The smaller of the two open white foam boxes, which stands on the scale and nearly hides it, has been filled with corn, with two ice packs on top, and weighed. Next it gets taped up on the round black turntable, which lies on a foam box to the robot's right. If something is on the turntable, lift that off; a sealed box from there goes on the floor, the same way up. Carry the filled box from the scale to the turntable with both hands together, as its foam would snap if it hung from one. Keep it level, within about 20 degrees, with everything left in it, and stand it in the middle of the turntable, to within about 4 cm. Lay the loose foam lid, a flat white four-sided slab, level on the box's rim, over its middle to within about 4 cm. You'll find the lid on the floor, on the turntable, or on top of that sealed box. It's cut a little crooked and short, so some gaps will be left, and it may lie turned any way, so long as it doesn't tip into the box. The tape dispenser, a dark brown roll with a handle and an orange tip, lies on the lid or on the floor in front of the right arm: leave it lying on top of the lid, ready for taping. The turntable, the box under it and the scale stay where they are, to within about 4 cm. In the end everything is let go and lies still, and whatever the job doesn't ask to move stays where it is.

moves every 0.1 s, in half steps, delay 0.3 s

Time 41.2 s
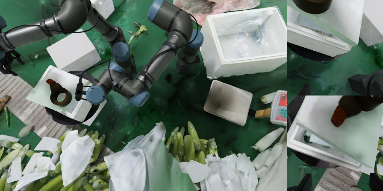C574 R310732358528591469493470405087 L423733326470589535515468594088

done
